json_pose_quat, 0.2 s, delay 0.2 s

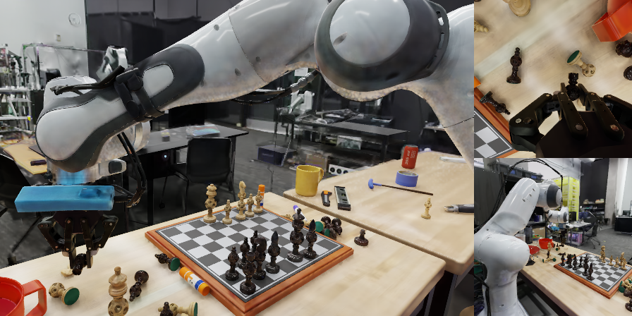R 639 316 54, -2 1 -100, 53 85 0, 27. Camera 47 474 412, 71 -66 -24, -67 -74 6
{"arm": {"position": [0.639, 0.316, 0.054], "rotation": [0.013, -0.274, -0.962, -0.003], "gripper": 0.027}}

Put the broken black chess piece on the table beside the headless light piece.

{"arm": {"position": [0.651, 0.317, 0.027], "rotation": [0.000, -0.258, -0.966, 0.001], "gripper": 0.000}}
